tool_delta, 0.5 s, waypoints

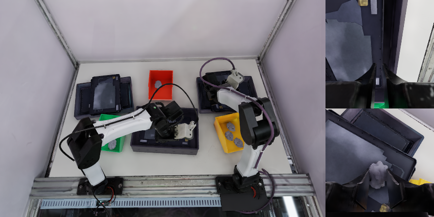R 313 864 587, 73 50 47, 57 -6 -82, 32. L -22 861 357, 27 96 -2, -8 1 -100, 11. Camera 953, -3 85 52, 100 3 0

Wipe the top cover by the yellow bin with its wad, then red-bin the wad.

R528431525504499504480 L408515421521503438517
